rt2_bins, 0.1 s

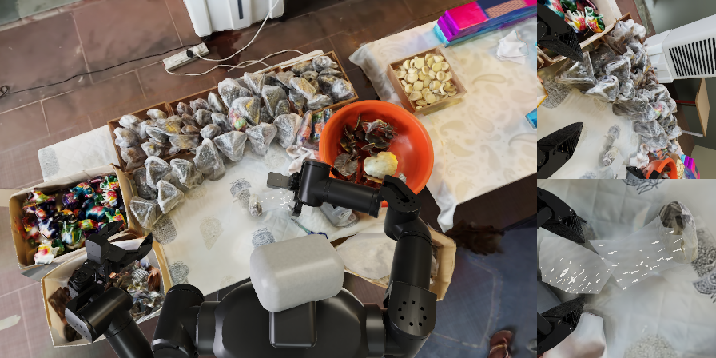R 412 -50 -1, 2 10 -100, 99 -15 0, 84. L 265 446 239, 76 -28 -59, -36 -93 -2, 92. Camera 65 37 1381, 30 1 -96, 1 -100 -1

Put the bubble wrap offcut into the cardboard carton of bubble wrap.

0 128 128 129 128 128 128 51 128 128 128 128 128 128 0
